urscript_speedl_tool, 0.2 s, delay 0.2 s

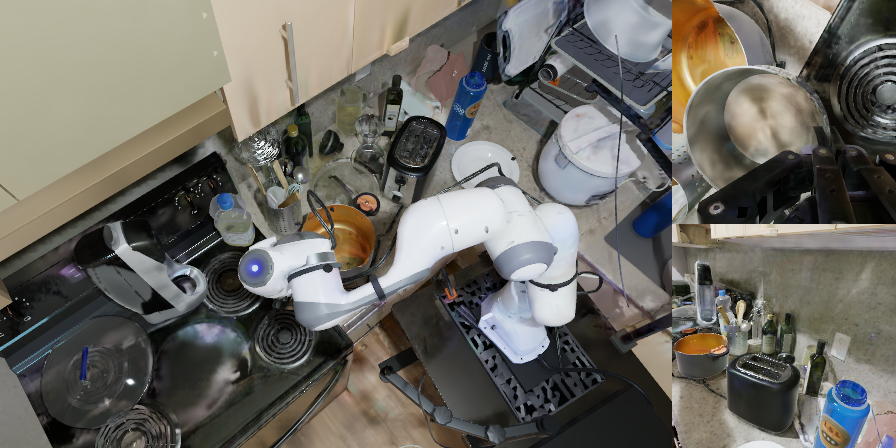R -95 1096 390, 13 96 24, -38 28 -88, 4. Camera 1344, 1 89 46, 100 -1 0

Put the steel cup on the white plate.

speedl(in_tool([0.000, -0.002, 0.001, 0.00, 0.00, 0.00]), a=5)
rq_move(255)
